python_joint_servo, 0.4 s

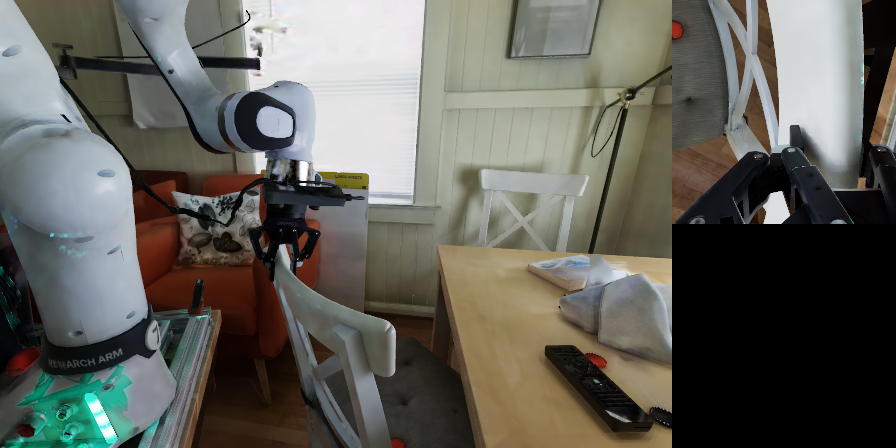R joints 31 -20 5 -166 -2 136 -63, 241 161 129, -12 -15 -98, -97 -18 15, 38. Camera 233 -433 419, 18 93 -31, 98 -19 -1
arm.servo_j([0.542, -0.344, 0.087, -2.896, -0.037, 2.367, -1.098])
arm.gripper.move(0.038)

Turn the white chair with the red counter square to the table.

arm.servo_j([0.618, -0.342, 0.156, -2.819, 0.073, 2.280, -0.953])
arm.gripper.move(0.000)
